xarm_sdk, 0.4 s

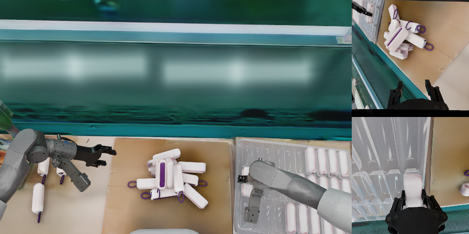R 377 -268 61, 19 -2 -98, 11 99 0, 35. L 423 229 151, 14 -67 -73, -42 63 -65, 54. Camera 59 -4 1197, 45 0 -89, 2 -100 1
right.set_servo_cartesian([376.6, -268.1, 61.4, 179.9, 11.2, 173.9])
right.set_gripper_position(416)
left.set_servo_cartesian([423.3, 228.7, 151.0, -138.4, -11.1, -156.3])
left.set_gripper_position(630)

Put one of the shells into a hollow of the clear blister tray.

right.set_servo_cartesian([375.1, -268.0, 60.8, 180.0, 11.2, 174.4])
right.set_gripper_position(597)
left.set_gripper_position(632)
